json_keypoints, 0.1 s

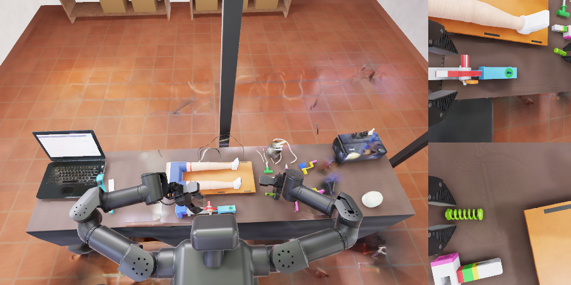R 374 -379 20, 1 0 -100, 98 -20 1, 29. L 298 56 139, 0 -51 -86, -100 -1 0, 55. Camera -82 -1 1339, 53 -2 -84, -4 -100 0
{"right": {"points": [373.7, -378.5, 139.8, 350.4, -374.1, 19.7, 398.6, -384.1, 20.0]}, "left": {"points": [298.0, 117.1, 242.0, 261.0, 55.5, 138.9, 335.5, 56.4, 138.6]}}

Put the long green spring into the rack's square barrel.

{"right": {"points": [373.3, -378.9, 136.1, 350.5, -374.5, 16.1, 396.7, -384.1, 16.2]}, "left": {"points": [297.7, 116.8, 242.1, 260.5, 55.3, 138.9, 335.9, 56.3, 138.7]}}
